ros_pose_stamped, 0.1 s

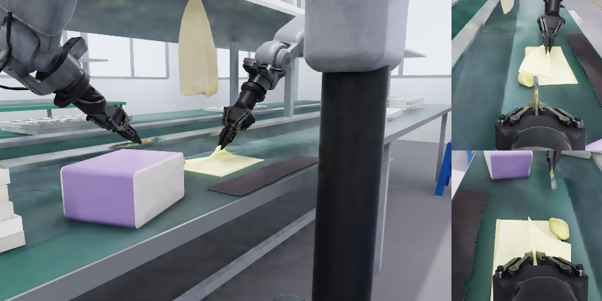R 318 30 46, 11 63 -76, 99 1 15, 9. L 369 259 85, -2 -76 -65, -100 3 0, 7. Camera -262 771 210, 59 -78 -18, -80 -60 0
right_pose: {position: {x: 0.3175, y: 0.0296, z: 0.0461}, orientation: {x: -0.643, y: -0.685, z: -0.288, w: 0.186}}
right_gripper: {position: 0.0086}
left_pose: {position: {x: 0.3692, y: 0.2586, z: 0.0849}, orientation: {x: 0.630, y: -0.653, z: 0.294, w: 0.301}}
left_gripper: {position: 0.0072}

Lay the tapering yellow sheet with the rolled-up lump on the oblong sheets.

right_pose: {position: {x: 0.2911, y: 0.0340, z: 0.0320}, orientation: {x: -0.651, y: -0.680, z: -0.270, w: 0.203}}
right_gripper: {position: 0.0000}
left_pose: {position: {x: 0.3689, y: 0.2586, z: 0.0849}, orientation: {x: 0.630, y: -0.653, z: 0.294, w: 0.301}}
left_gripper: {position: 0.0000}
